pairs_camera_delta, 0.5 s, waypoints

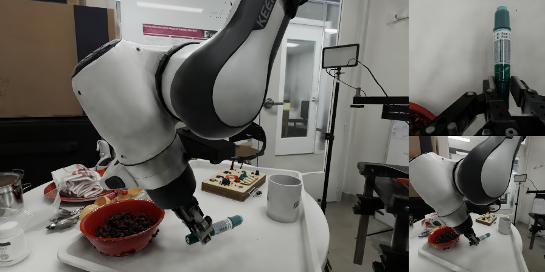R -8 183 419, 34 80 50, 59 24 -77, 21. Camera 306, 0 -99 -17

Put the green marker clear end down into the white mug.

position x=+8 y=-81 z=+57 rotation rx=+15.8 ry=+31.8 rz=+23.0 grip=-21
